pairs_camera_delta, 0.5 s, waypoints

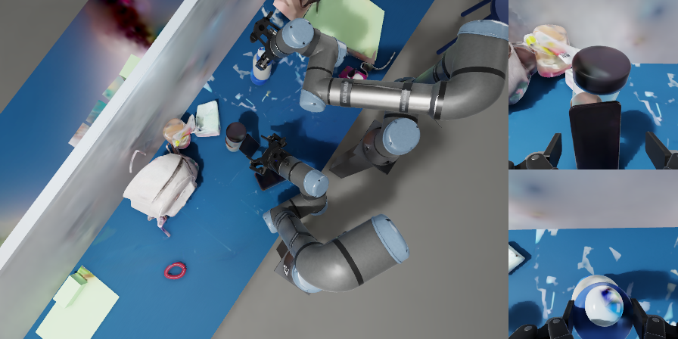R 36 -396 1291, -28 -8 96, 56 -82 9, 61. L 2 -82 1332, -63 -42 65, 59 -81 4, 87. Camera 1452, 0 -11 -99

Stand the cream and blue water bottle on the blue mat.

R: position x=-21 y=+109 z=-8 rotation rx=+0.1 ry=+0.1 rz=+0.0 grip=-13 | L: position x=+0 y=+0 z=+0 rotation rx=+0.0 ry=+0.1 rz=+0.0
